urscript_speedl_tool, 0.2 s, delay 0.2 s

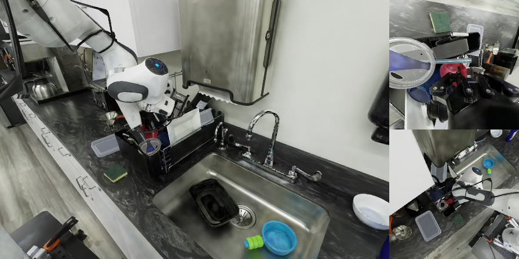R -228 410 720, -33 84 43, -51 -55 67, 34. Camera 742, -1 51 86, 100 3 0

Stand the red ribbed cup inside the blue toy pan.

speedl(in_tool([0.000, 0.000, 0.000, 0.00, 0.00, 0.00]), a=5)
rq_move(255)
